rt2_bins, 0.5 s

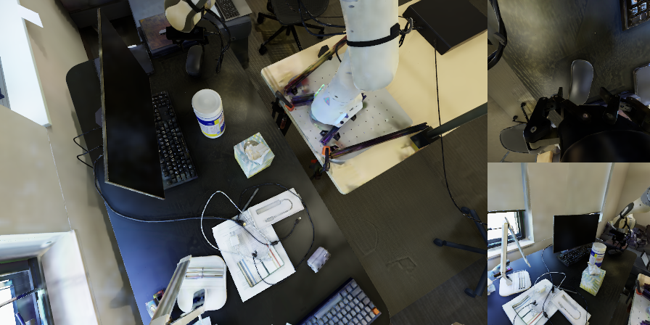R 380 -523 106, -1 0 -100, 88 -47 -1, 88. Camera 562 235 873, -16 -24 -96, -87 49 2

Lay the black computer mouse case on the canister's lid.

0 127 124 117 128 128 117 0
